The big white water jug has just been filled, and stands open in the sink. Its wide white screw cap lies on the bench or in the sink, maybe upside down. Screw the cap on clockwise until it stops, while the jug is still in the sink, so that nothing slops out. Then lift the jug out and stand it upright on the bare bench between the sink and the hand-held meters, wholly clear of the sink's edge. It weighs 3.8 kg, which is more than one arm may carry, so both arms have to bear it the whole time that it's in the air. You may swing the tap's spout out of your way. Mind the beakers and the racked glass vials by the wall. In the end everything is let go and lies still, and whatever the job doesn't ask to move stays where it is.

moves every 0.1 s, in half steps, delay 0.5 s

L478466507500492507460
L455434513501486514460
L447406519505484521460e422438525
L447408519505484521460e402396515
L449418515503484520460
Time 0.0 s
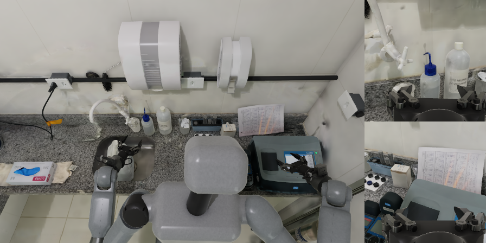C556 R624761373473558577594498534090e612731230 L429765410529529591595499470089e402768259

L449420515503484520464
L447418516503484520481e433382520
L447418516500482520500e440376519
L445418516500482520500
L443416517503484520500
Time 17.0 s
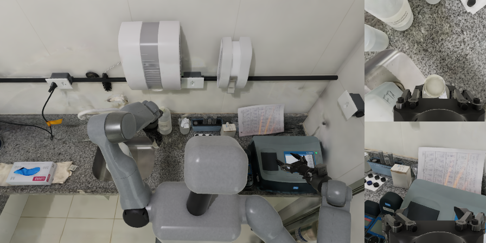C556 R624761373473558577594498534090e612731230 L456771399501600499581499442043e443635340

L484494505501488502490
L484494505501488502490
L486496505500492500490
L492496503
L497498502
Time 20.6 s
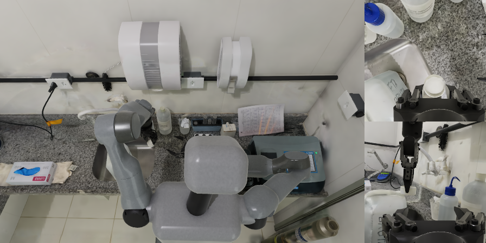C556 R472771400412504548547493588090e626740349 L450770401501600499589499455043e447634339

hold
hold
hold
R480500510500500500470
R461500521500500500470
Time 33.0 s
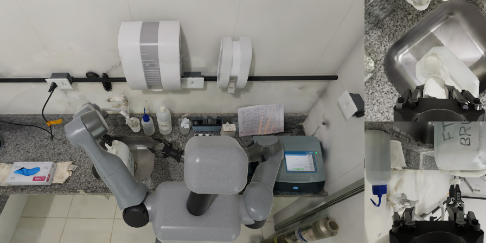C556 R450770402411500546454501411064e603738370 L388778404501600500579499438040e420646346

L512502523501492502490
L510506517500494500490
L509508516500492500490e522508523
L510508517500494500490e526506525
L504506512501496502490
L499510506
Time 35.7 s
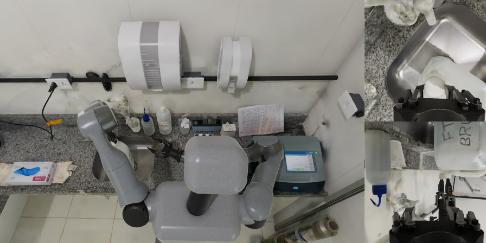C556 R450770402411500546454501411064e603738370 L393783413501600500555500417040e424649354

L500506503502552499490
L498506501502552499490
L498506501503552500490
L498504501501552502490
L499498498501550502490e466502478
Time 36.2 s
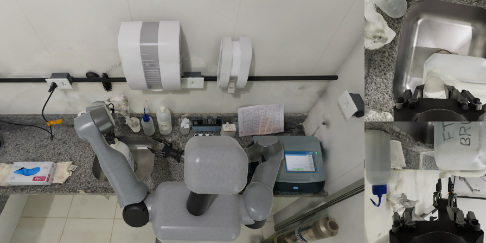C556 R450770402411500546454501411064e603738370 L393784413500600500509500400040e422649353

L497504500501582502490e450506470
L498504501502570499490
L498506501502554499490
L498508501501552502490
L497506500501552502490e437522465
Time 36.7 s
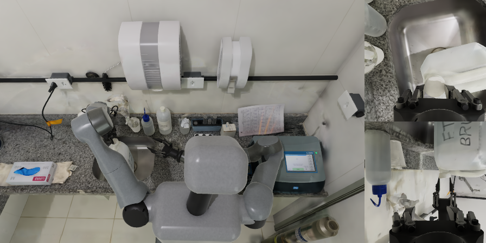C556 R450770402411500546454501411064e603738370 L394784413500600500468500405040e419649351

L499504498500528500490e447520472
L499502498
hold
L497502500
L500500500
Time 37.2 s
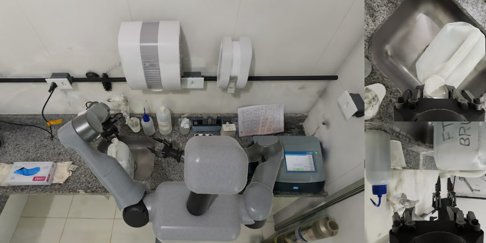C556 R450770402411500546454501411064e603738370 L394784413500600500421500438040e410651345

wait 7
L498500501500500500514
L498500501500500500514
L500500500500500500512
hold
hold
hold
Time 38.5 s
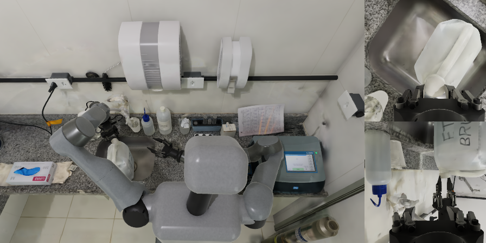C556 R450770402411500546454501411064e603738370 L394784413500600500420500440040e405653343

hold
L500496500
L500492500
L500492500498454501500
L500494503498408501500
L493498500498390504500e523496518
L489502495498388504500e494506502
L502500499500392500500
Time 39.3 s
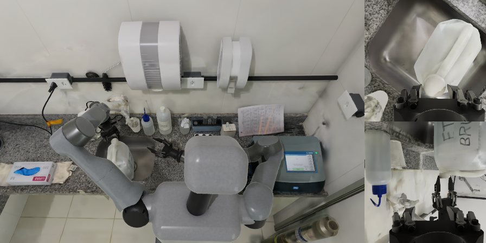C556 R450770402411500546454501411064e603738370 L394784413500600500420500440052e406653343

L502498503500394500500
L500498500500394500500
L498500501500394500500e481510494
L497500502500392500500e482510496
L502500503502392499500
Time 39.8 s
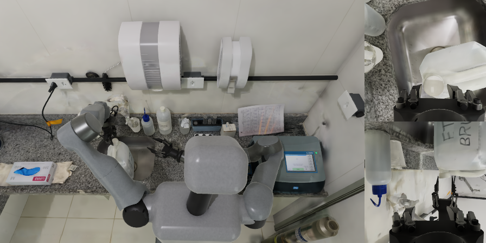C556 R450770402411500546454501411064e603738370 L394783413500600499502499400052e410652346

L498502501501440502500
L500508500500486500500
L502504503500500500460e530494520
L503504500500502500460e531492519
L497500500498502501460
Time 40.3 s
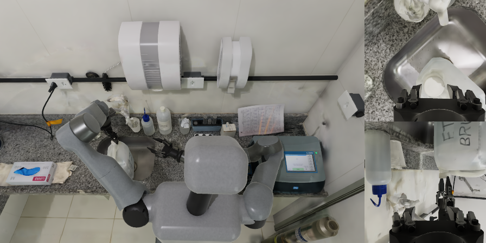C556 R450770402411500546454501411064e603738370 L394783412501600500586499449052e409653347

L499500498500500500460
L497500500500500500460
hold
hold
hold
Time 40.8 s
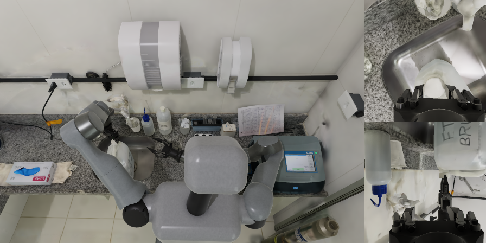C556 R450770402411500546454501411064e603738370 L394785413501600500588499453042e411653349

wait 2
L500502500
L500506500500524500490
L500508500500548500490
L500506500498556501490e515498511
L500508500501556502490e513498508
L499508498500556500490
L500500500500500500490
L500500500500500500490
L500500500500514500490
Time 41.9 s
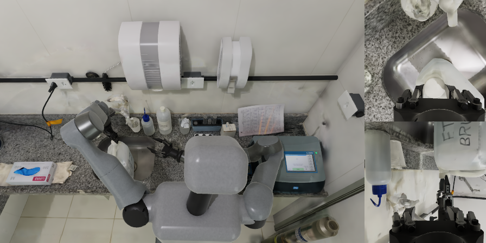C556 R450770402411500546454501411064e603738370 L394785413501600499572499431042e412652349

L500500500500508500490
hold
hold
L501500502500500500514
L501500502500500500510
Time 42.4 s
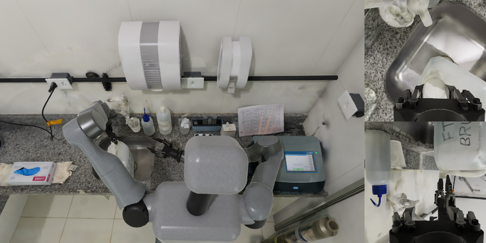C556 R450770402411500546454501411064e603738370 L394785413501600499557499418042e413652350

L500500500500500500509
hold
hold
hold
hold
L503498500
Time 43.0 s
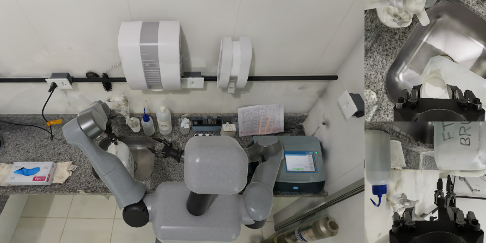C556 R450770402411500546454501411064e603738370 L393785413500600499557499418051e413652350

L503496500
L503496500501460502500
L501498502501420502500
L500498500500408500500
L500498500500408500500
L498500501500448500500e525494514
L496502495499488498500e541492522
L491504492498498501460
L492504493498498501460
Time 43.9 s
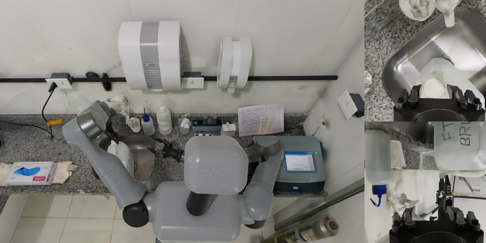C556 R450770402411500546454501411064e603738370 L394785412500600500588500452051e414652350

L495504494498498501460
L497504492497500500461
L497504492497500500461
L497504492498500501461
L497504492
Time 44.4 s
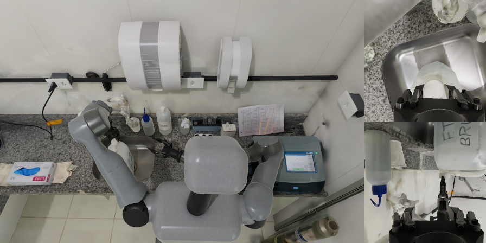C556 R450770402411500546454501411064e603738370 L394784414500600501596500473039e418651352

L498504494
L498504494
L497504492
L497504492
L498504494
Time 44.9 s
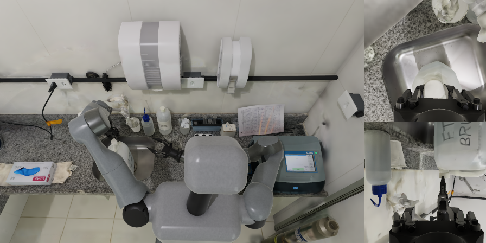C556 R450770402411500546454501411064e603738370 L394784414501600501596500472039e418651352

L498504494
L497504492
L497504492
L498504494
L498502494498514501490
L497502492498530501490
L500500500500500500490
L500500500500500500490
L499500498500508500490
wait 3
L499500498500500500514
L499500498500500500511
